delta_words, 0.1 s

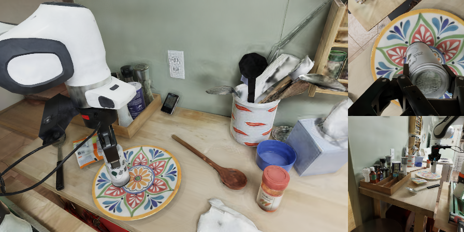R -187 377 360, -2 100 -5, -40 4 92, 48. Camera 517, -5 59 81, 100 9 0

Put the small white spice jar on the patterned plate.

R right 19 down 22 near 13 ccw 1 close 39
